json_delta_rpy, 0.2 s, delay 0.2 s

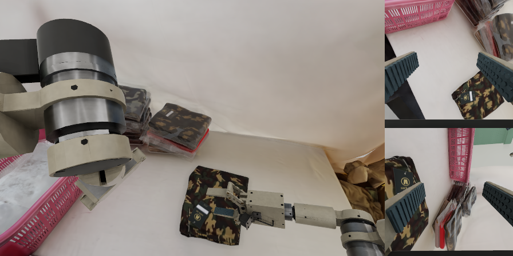R 692 -52 161, 32 90 -29, 9 28 96, 76. L 680 173 279, 54 30 -78, 72 -64 26, 76. Base. Camera 408 1 627, 80 0 -60, 0 -100 0

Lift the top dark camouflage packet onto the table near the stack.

{"base": {"forward": 9.8, "left": 2.9, "turn_left": -0.3}}
